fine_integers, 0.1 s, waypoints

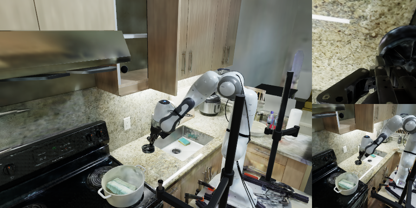R 503 141 244, 27 4 -96, -15 99 0, 8. Camera -334 938 977, 66 -66 -36, -71 -71 0
50345,14080,24414,-2076,28573,344,757

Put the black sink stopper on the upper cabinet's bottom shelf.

49631,16707,32552,-1262,28254,-100,3
